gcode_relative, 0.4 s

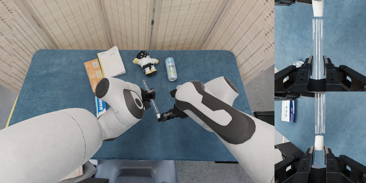R 389 -119 164, -18 54 -82, 33 -75 -57, 18. L 489 -57 161, 23 -53 -82, -33 75 -57, 19. Camera 217 -11 868, 40 3 -92, 6 -100 0

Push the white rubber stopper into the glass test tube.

T1 G91 G1 X-0.4 Y0.8 Z-0.8 A0.5 B-0.9 C0.0 S0.0
T2 G91 G1 X-0.8 Y1.2 Z0.8 A0.0 B0.0 C0.0 S0.1
